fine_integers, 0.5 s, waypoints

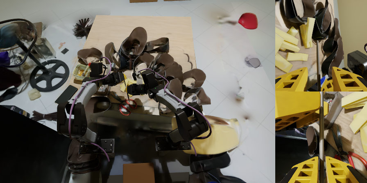R 295 28 151, 26 81 -52, 37 -59 -72, 6. L 364 56 173, 34 -80 -48, -15 -56 82, 31. Camera -145 -29 963, 47 0 -88, -4 -100 -2
29542,2846,15086,-21480,-2628,-5133,615,36397,5571,17277,21099,418,4655,3139

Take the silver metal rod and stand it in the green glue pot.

29537,2849,15088,-21479,-2605,-5117,0,36492,5447,17039,21148,512,4695,3046
